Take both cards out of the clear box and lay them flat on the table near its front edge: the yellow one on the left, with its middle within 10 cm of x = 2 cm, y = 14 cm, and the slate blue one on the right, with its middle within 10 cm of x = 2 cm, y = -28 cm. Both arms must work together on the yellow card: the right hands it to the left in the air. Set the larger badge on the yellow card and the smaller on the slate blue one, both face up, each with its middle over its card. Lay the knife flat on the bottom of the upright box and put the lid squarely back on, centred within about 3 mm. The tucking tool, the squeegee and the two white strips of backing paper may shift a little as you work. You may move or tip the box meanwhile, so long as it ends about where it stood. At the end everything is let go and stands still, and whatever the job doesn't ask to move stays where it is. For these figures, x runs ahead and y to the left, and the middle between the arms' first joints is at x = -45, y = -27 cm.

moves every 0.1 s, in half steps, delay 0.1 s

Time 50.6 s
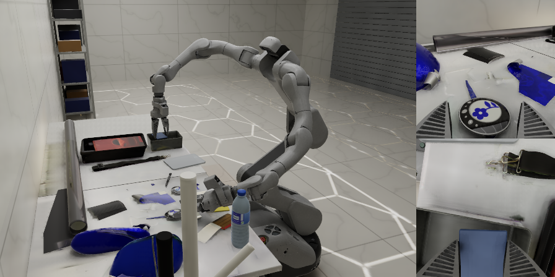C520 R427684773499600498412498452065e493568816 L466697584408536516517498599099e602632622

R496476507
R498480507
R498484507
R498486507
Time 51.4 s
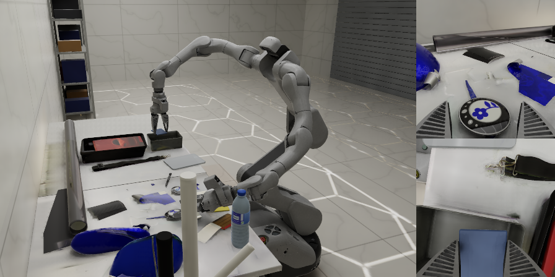C520 R427677773499600498412498452065e494565817 L466697584408536516517498599099e602632622

R498496507
R498496507e498490494
R498496507
R494492500
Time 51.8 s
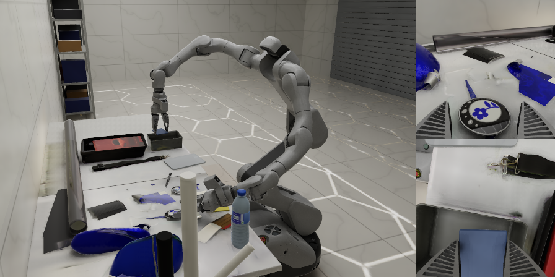C520 R428677774499600498412499452065e494564817 L466697584408536516517498599099e602632622

hold
hold
hold
hold
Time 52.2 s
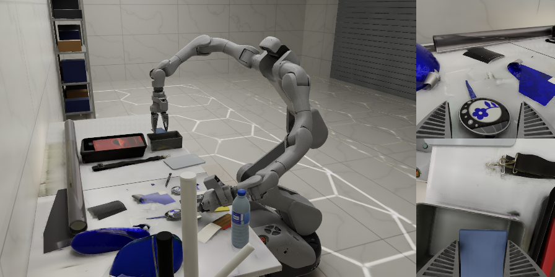C520 R427676774499600498412498452065e494564817 L466697584408536516517498599099e602632622

hold
hold
hold
R524502479500504500490 L498506501500508500500
R545502459500508500490 L494512502500516500500
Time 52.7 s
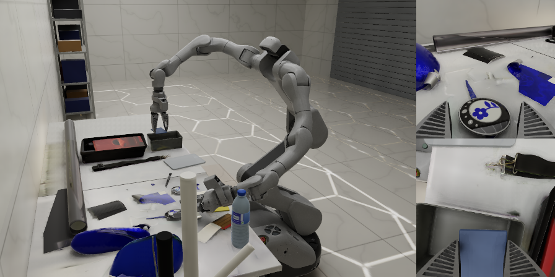C520 R428677773499600498412498453065e494563817 L467698585408536517518498598099e600631621

R556498452501510498490 L486508495498518501500
R536498472502506499490 L485494490499510502500
R534498471501504502490 L484484488
R545498457500508500490 L491496496
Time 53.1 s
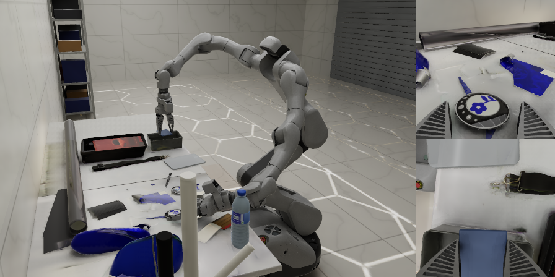C520 R436677765499600498410498457065e495560817 L466700585410536526527498596099e587625617

R556498452500510500490 L494504502
R535496466 L496502501
R533498467500506500490 L496502501
R541500452500508500490 L497506503
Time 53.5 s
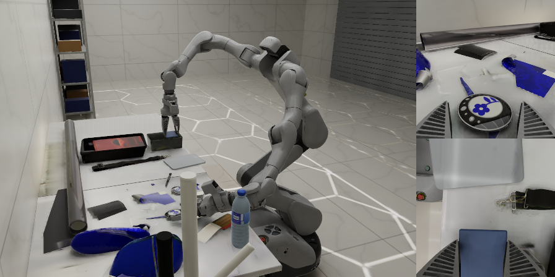C520 R445677757499600498408498462065e495558816 L465701584410536526527498596099e583623616

R552502447502508499490 L497506503
R536504470e491512488 L496502501e480486495
R529508468e488518485 L496502501e482488496
R538514455502504499490 L499498488
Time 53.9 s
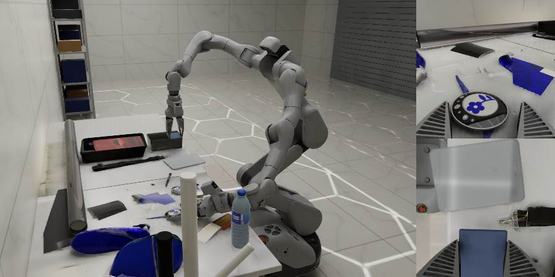C520 R452676748498600498406498466065e493558812 L465703586411536527528498596099e580621616

R545516443 L497500490
R529512468 L498502494
R524512465 L499502496
R525514444 L497500497
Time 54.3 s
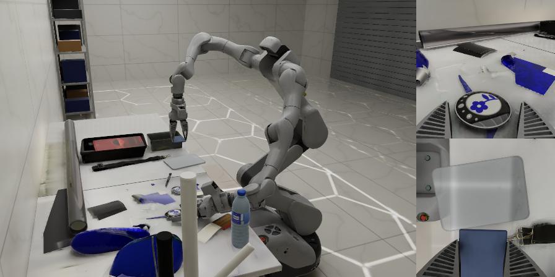C520 R458678739498600498405498467065e489560806 L465702585410536526527498596099e579620616

R528518435 L497500497
R519514462 L497500497
R519514462e487526466 L499502498500502500495
R523514444e486534454 L499502498500502500495
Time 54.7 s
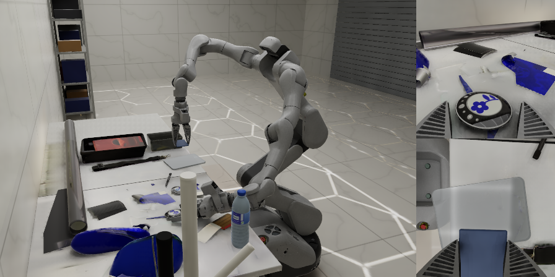C520 R462680727498600498406498467065e486563797 L465702585410536525527498596098e579620616

R532522440 L499500498500502500489
R523518463 L499502498501502502489
R520514459 L499502498501502502489
R523514444 L500502500501502502489
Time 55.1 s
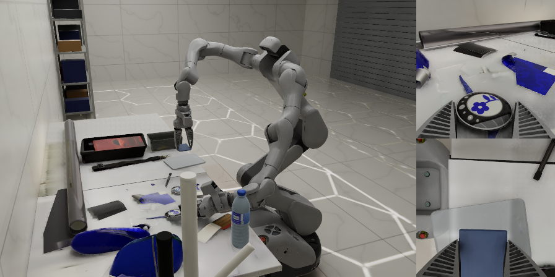C520 R466682717498600498406498467065e484568788 L465702585410537525527499596082e579620616

R528518435 L500502500501502502489
R520514459 L500500500501502502489
R520514459 L500500500501502502495
R523514444 L500500500501502502495
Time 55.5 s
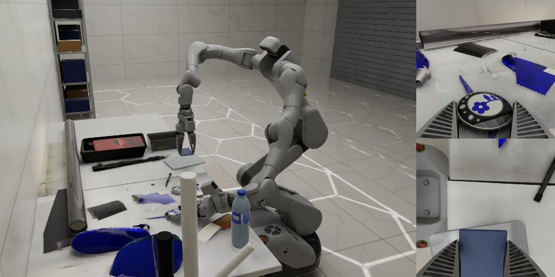C520 R470685706498600498406498467065e484571778 L465702585410537525527499596078e579620616

R530516432 L500500500502502499495
R522512457 L500500500502502499505
R522512457
R525514444
